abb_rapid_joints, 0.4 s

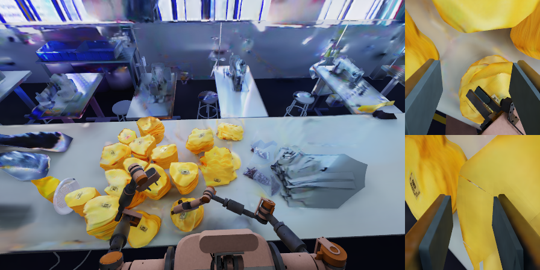R joints 149 -105 -159 -56 70 55 40, 363 237 113, 1 70 -72, 33 -68 -66, 24. L joints -130 -77 115 -124 -44 138 -89, 449 351 321, 16 -9 -98, 58 -80 17, 42. Camera -68 76 1349, 67 -3 -74, -4 -100 0
T_ROB_R: MoveAbsJ [148.8,-105.5,-159.3,-56.5,69.7,54.9,39.9], vmax, fine, tool0;
T_ROB_R: g_MoveTo 24.5;
T_ROB_L: MoveAbsJ [-130.4,-76.8,114.8,-123.8,-44.2,137.7,-88.9], vmax, fine, tool0;
T_ROB_L: g_MoveTo 41.7;

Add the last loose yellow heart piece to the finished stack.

T_ROB_R: MoveAbsJ [146.1,-106.1,-153.2,-56.8,64.9,58.9,37.8], vmax, fine, tool0;
T_ROB_R: g_MoveTo 47.0;
T_ROB_L: g_MoveTo 41.6;
